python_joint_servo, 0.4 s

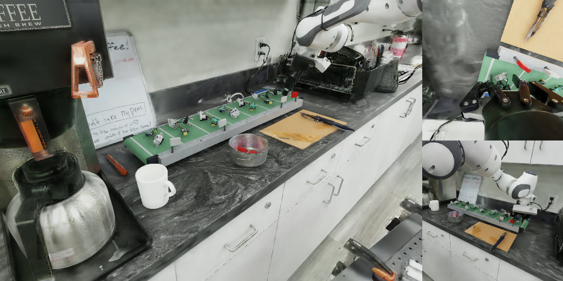R joints -31 49 19 -72 0 131 -49, 773 -206 73, 25 15 -96, -47 88 1, 59. Camera 46 625 425, 75 -45 -49, -52 -86 -1
arm.servo_j([-0.541, 0.856, 0.330, -1.261, 0.002, 2.281, -0.853])
arm.gripper.move(0.059)

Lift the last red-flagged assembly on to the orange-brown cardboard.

arm.servo_j([-0.538, 0.877, 0.331, -1.241, 0.001, 2.299, -0.866])
arm.gripper.move(0.055)
